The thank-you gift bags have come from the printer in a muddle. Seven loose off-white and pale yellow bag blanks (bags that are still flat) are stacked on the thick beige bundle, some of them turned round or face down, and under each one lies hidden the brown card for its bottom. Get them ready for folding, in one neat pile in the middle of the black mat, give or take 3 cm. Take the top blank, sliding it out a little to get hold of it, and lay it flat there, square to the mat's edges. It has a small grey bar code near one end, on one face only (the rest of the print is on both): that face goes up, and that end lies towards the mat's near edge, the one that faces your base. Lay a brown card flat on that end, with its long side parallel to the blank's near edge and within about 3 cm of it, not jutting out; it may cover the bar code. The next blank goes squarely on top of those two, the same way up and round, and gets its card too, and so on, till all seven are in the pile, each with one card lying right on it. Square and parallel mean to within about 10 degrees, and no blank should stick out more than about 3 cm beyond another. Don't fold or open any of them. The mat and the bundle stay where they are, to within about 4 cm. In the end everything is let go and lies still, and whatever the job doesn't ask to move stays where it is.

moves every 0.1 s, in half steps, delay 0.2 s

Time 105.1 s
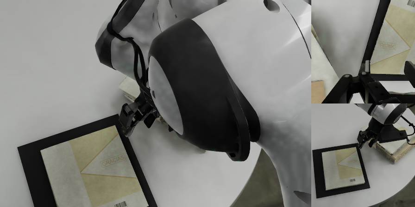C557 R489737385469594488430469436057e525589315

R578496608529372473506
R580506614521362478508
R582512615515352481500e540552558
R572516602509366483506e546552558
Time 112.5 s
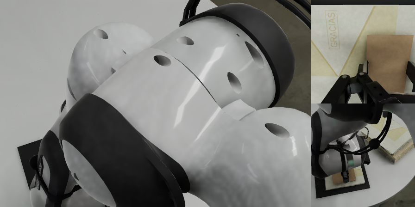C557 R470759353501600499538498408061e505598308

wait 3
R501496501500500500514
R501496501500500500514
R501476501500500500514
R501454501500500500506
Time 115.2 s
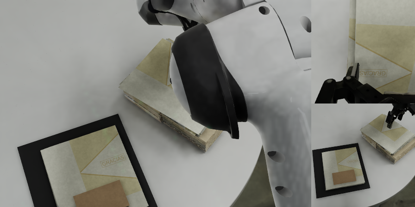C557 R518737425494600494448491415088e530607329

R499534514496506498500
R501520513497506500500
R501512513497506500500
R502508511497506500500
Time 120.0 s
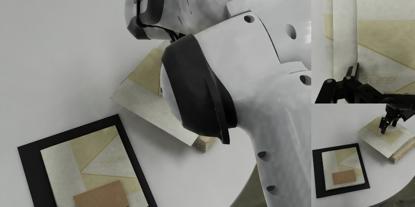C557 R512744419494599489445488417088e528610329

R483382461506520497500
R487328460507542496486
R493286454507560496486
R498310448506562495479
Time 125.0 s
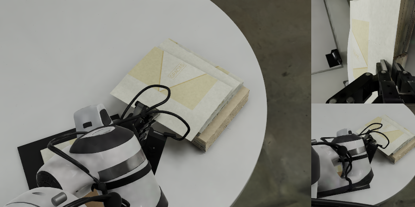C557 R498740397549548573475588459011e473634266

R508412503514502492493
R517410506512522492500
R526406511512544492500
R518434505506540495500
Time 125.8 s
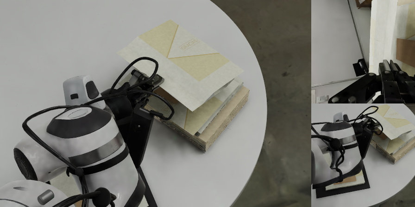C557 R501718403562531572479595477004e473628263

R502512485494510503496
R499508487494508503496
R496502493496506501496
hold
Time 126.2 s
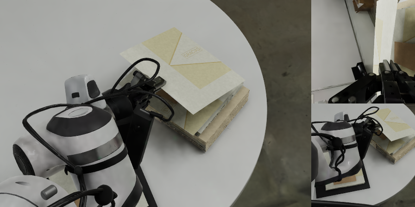C557 R501719402564533570478595476004e474627265

hold
hold
hold
hold
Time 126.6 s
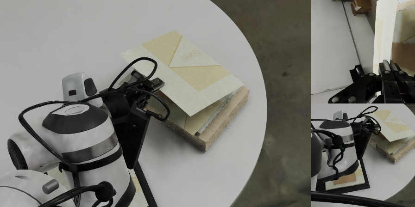C557 R501719401565534567477594475004e474625266

hold
hold
hold
hold
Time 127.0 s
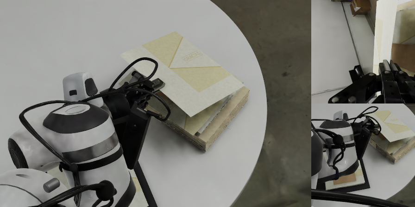C557 R501719401565535567476594474004e474624267

R482474522485510511496
R463448542471520522496
R422408575444534549496
R391378598425544575496
R407388586438536568496
R399392574443522580496
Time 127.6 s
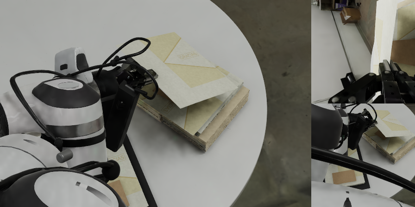C557 R496715405569550553465587465004e479615276

R392424545444514587496
R369490482444502593496
R358530443448492597496
R379558408455490593496
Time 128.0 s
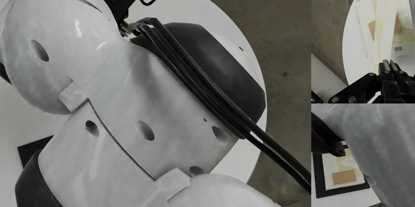C557 R481697416543588522428548449004e498596299

R402572389460492589496
R456572369466502581496
R499566357469514572496
R532560337471526563496
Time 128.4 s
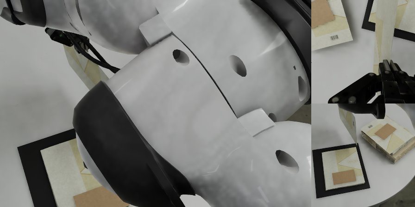C557 R461703405493600496420492441004e511589306

R548554319467536555496
R553552328470536541496e579440479
R553552345472534529496e563454483
R547556391482524513496
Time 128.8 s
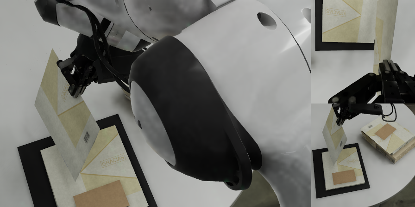C557 R460711384455587481425452455004e522583307

R538560432491516502496
R530560464497510494496
R523560478499508493496
R520552487500506492496
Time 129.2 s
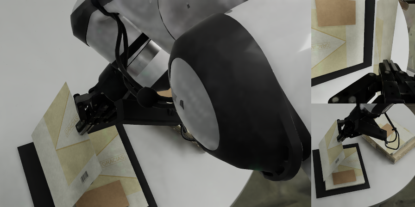C557 R463716369443579478428439468004e529579307

R523548490500506492496
R524542494500506492496
R524538494500506492496
R524538494500506492496
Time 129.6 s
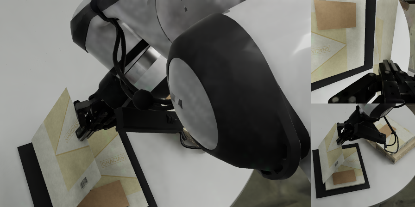C557 R463718368442579478428439469004e528580308

R524538494500506492496
R522534491499504493496
R514522492
R506510497
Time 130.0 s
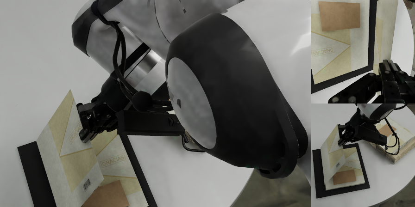C557 R465721368444580480426440470004e528580308

hold
R499496501
R499496501
R499496501
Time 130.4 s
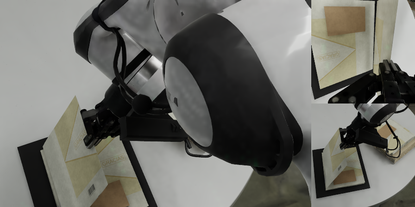C557 R466724367445581480425441470004e528581309

R499496501
R499496501
R499496501
R499496501
R499496501
R499496501
R499500501
R499506501
R503512503
R506518503
R525536509500500500514
R542552516
R554578521499500499518
R561598525499500499508
R553610525500500500509
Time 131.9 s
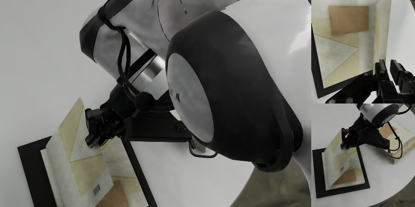C557 R469726368445581480425441470016e528582311

R543616523
R529612520
R515606516
R505590514
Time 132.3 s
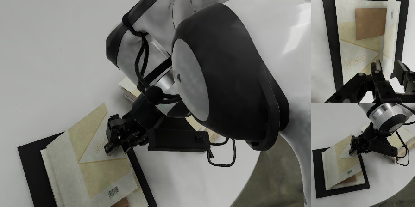C557 R478738370444581480425441471027e530589318

R501576513
R508550514
R516528518
R527494521
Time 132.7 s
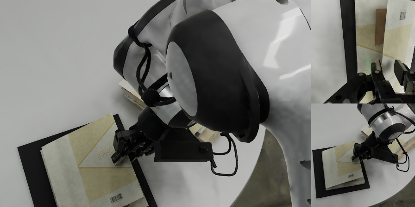C557 R480749371445581480425441471027e529597323

R536468521
R532436517505496490500
R525406507508492482500
R530408518524466467523
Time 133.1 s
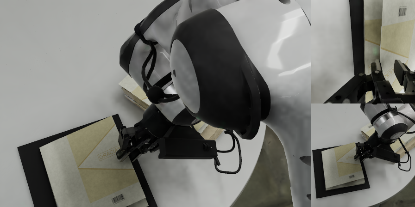C557 R482749374444581482424442471027e530597323

R538418535541442454523
R547444557552414447534
R554466573553396445524
R561492577546386449520
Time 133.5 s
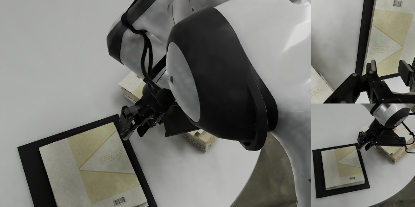C557 R486737382459590487425458448045e528589317

R563508586537380455511
R566518592528374463500
R566526597521370467500
R567530602514360476500
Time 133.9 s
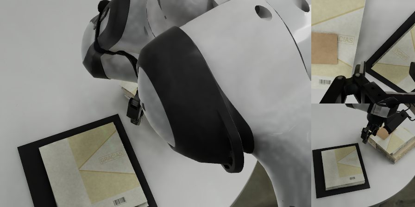C557 R493732392486599495462490408070e523588313

R568530606506352483500e543562567
R569528607502346490500e566564575
R568526609499344496500
R553532584497380497508
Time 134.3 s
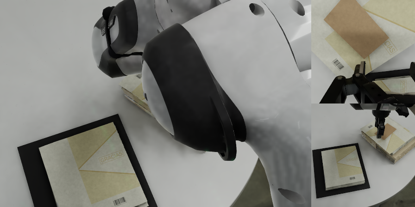C557 R501733406499600501533501405070e525593318

R533538559497416497508
R510558532496452496507
R495572513496474496500
R491568505496486496500
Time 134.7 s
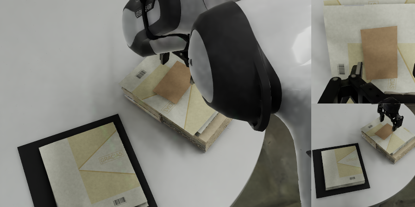C557 R510735418498600502579502438078e534599326

R497560506497490494500
R501540510499492496500
R504526513500494494500
R504518513502494496500
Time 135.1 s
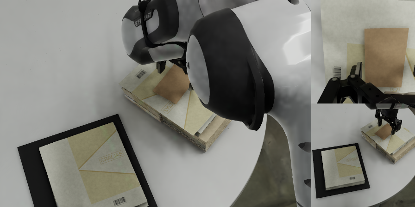C557 R509742417498600500583501444080e534604328

R504514510502496496500
R505514509500496494500
R505516506499496496500
R504516504
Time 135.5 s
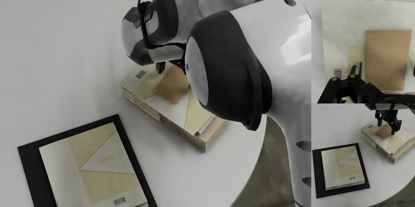C557 R509743418498600500583501444080e534605329

R503512503
R504506502
R503500500
R501496499
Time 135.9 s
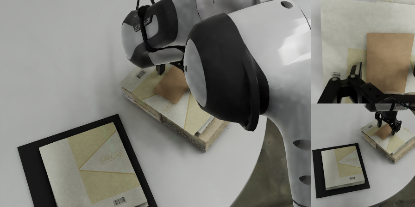C557 R509745419500600500584500446080e534607330

R500496497
R500496497
R500498497
R500498497
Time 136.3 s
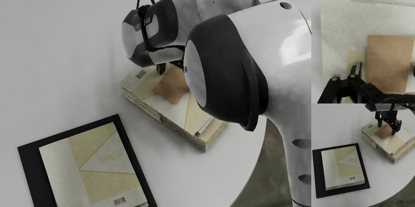C557 R510745419500600500584500446080e534608330

hold
hold
hold
hold
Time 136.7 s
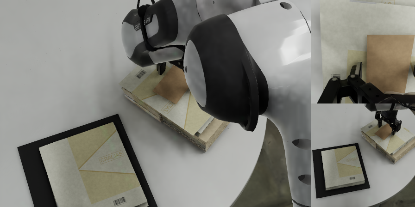C557 R510745419500600499584500445080e534608330

R500500497
R500502497
R500504497
R500504497
R500504497
R500504497
R500504497500500500468
R500504497500500500468
R500504497500500500472
R500504497500500500482
R500496497500500500486
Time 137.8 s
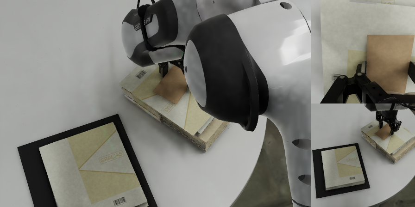C557 R510745419500600500584500445064e534607330

R500486497500500500486
R498464491500500500486
R495440488
R470434444500512500490
R444436402499524499490
R414446345499536499490
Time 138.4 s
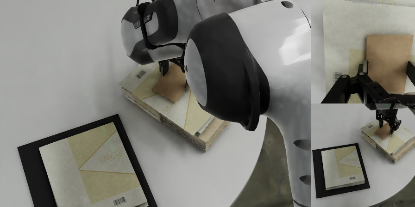C557 R509743419500600500583500445061e533605329

R393456310499544499490
R393468299501548499490
R403474304501548499490
R415492314503548500490
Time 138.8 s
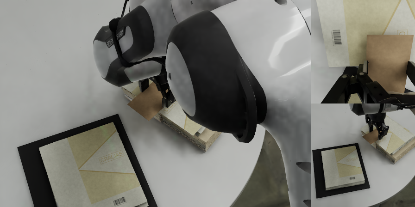C557 R495739400501600497573497432061e527596321

R421510323504550499490
R435528347504546499490
R443540370504540499490e449496457
R464550414506532500490e457516480
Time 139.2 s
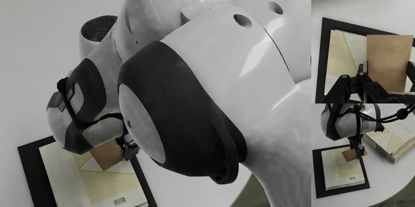C557 R477741370502600495555495417061e518589310

R478562450504524502490
R491564481504516502490
R496562498504512502490
R495548510506508503490
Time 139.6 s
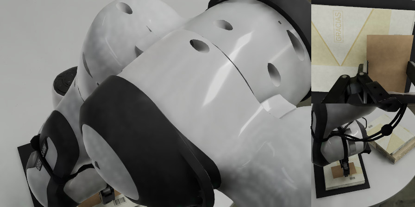C557 R471749354503600495543494410061e510590307

R489534515504506504490
R487518518504504504490
R484506518504504504490
R485500519504504504490
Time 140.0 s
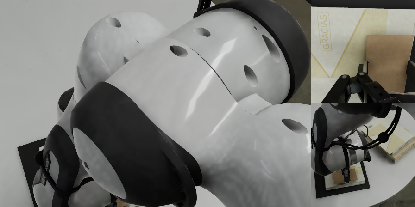C557 R472757352504600495541494409061e508596309

R487498518504504504490
R489498515504504504490
R489498515504504504490
R492500512
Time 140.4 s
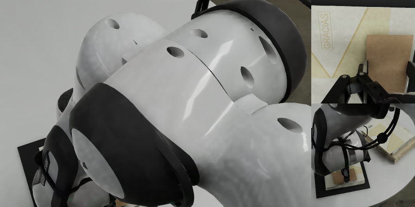C557 R471758353503600495541494409061e508596309

R494500508
R497502503
hold
hold
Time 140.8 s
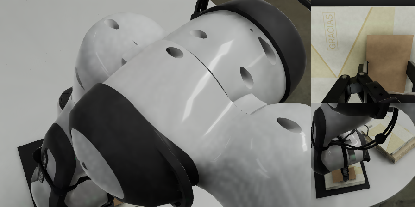C557 R470757354501600497538496408061e507597309

hold
hold
R503498503
R503498503
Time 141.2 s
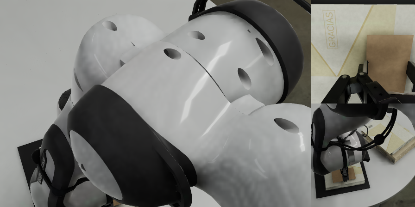C557 R470758354501600497539497408061e507597309

hold
hold
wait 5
R499498499500500500514
R500498500500500500514
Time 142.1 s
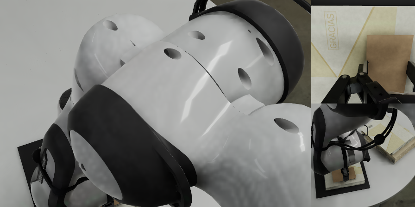C557 R470758354501600497539497408061e507597309

R500476500500500500514
R500456500500500500506
R518438519494506511500
R537426531488514519500
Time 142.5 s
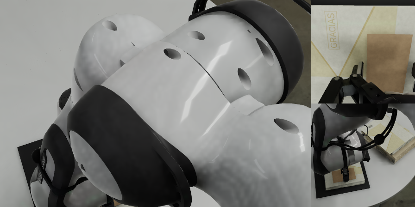C557 R470757355501600497539497408076e508596310

R574424562475526532500
R574438554475522529500
R593438580467530536500
R591438596468538527500
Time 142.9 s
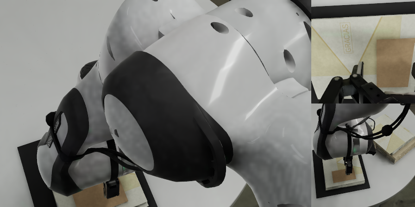C557 R474750362491599493532496405076e517592313

R587436615468544519500
R583432631476550503500
R575432637481556491500
R568446636487562480500
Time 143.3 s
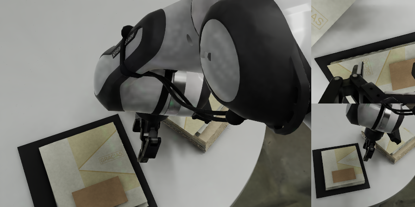C557 R491741378478596482513485402076e536591321

R564460634490564474500
R567490631493564469506
R570516632494564467505
R571542630497564467508
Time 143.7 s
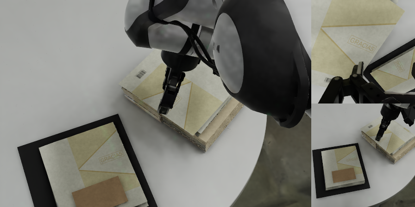C557 R503731400479596484482480404077e539592322

R571556627500562467500
R564564607502550473507
R552564588502538479500
R539564560499524484500
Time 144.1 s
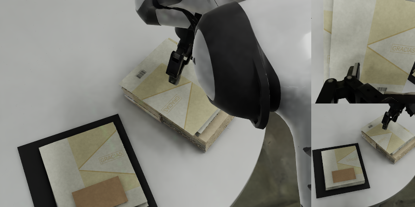C557 R513733418487599490450485415086e535601327

R530560541498514489500
R522552523498508491500
R516542515496506493500
R517528509497506494500
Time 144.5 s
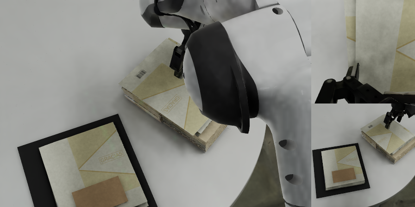C557 R517742426491599493440489420088e534611331

R517516509497506494500
R517508506497506494500
R518506505497506494500
R518506505497504494500e517508506
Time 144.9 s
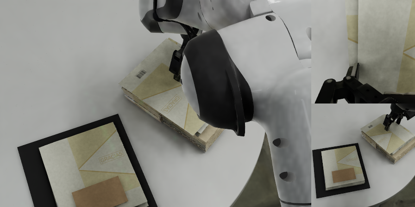C557 R517745427492599493440489421088e534615333

R518508502497504494500e517508506
R514506501497504497500
R508506500
hold
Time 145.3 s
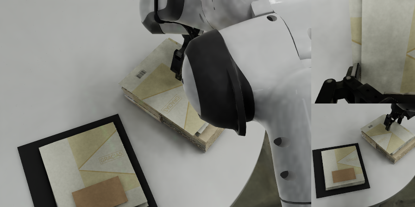C557 R518746428494600493439491421088e534615333

hold
R494498500
R494498500
R496498498
